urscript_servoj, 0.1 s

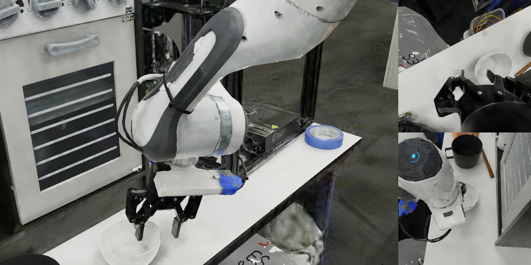R joints 3 22 -4 -127 28 153 6, 579 -2 35, 12 18 -98, 53 82 22, 69. Camera 108 548 611, 50 -74 -44, -83 -56 0
servoj([0.0465, 0.3784, -0.0768, -2.2132, 0.4873, 2.6663, 0.0964])
rq_move(54)

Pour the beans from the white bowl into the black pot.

servoj([0.0625, 0.2071, -0.1334, -2.2453, 0.3818, 2.5203, 0.1774])
rq_move(1)
